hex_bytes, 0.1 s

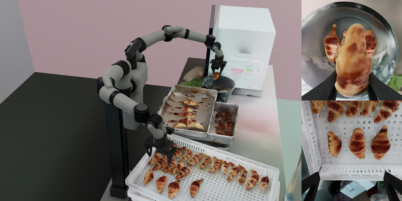R 39 953 951, 0 100 0, 89 0 -46, 89. L 450 1018 1807, -3 99 -12, -93 2 38, 38. Base. Camera 1318, 0 56 83, 100 0 0

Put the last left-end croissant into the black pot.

80080080080080080000A7C180C8967F3821797969800800800
